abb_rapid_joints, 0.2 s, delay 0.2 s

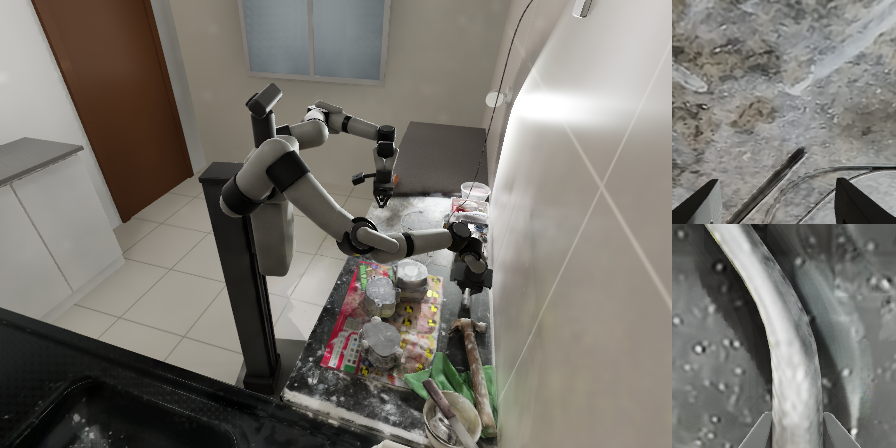R joints -45 8 -37 -59 -30 38 -74, 631 -80 24, 4 20 -98, 97 -24 -1, 17. L joints -14 84 -7 -136 -15 -57 -85, 365 221 146, 0 -1 -100, 0 100 -1, 42. Torso joints 680. Base. Camera 308 -890 803, -8 82 -56, 100 10 0
T_ROB_R: MoveAbsJ [-44.8,7.7,-36.9,-59.0,-29.7,37.9,-73.6], vmax, fine, tool0;
T_ROB_R: g_MoveTo 17.4;
T_ROB_L: MoveAbsJ [-14.0,84.1,-6.8,-136.3,-15.0,-56.7,-84.7], vmax, fine, tool0;
T_ROB_L: g_MoveTo 41.8;
Set_torso [680.0];
Set_base [0.0,0.0,0.0];

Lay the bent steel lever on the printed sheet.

T_ROB_R: MoveAbsJ [-46.9,13.3,-39.6,-68.6,-25.5,44.3,-75.9], vmax, fine, tool0;
T_ROB_R: g_MoveTo 0.0;
T_ROB_L: g_MoveTo 42.4;
